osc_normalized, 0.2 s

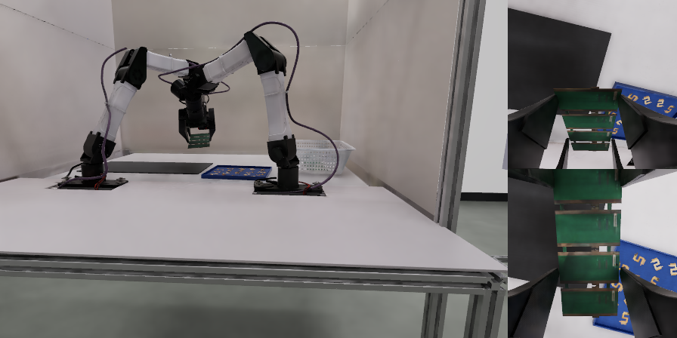R 252 30 131, 75 12 -65, 20 -98 6, 79. L 363 55 144, 35 2 -94, 21 -98 6, 78. Camera -890 -273 226, 98 8 -18, 8 -100 0

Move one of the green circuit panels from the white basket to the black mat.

[0.000, 0.000, 0.000, 0.000, 0.000, 0.000, -0.99, 0.000, 0.000, 0.000, 0.000, 0.000, 0.000, 0.21]
